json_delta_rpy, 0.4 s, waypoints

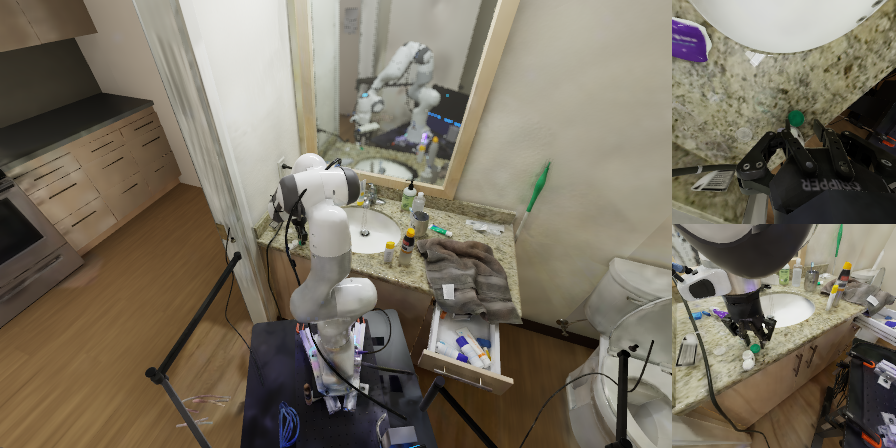R 509 99 32, -3 -1 -100, -96 -29 3, 46. Camera -487 50 1028, 73 -8 -67, -11 -99 0

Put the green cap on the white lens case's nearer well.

{"arm": {"position": {"x": 6.2, "y": 0.0, "z": -17.2}, "rotation": {"roll": 0.8, "pitch": -1.2, "yaw": 0.6}, "grip": 0.53}}
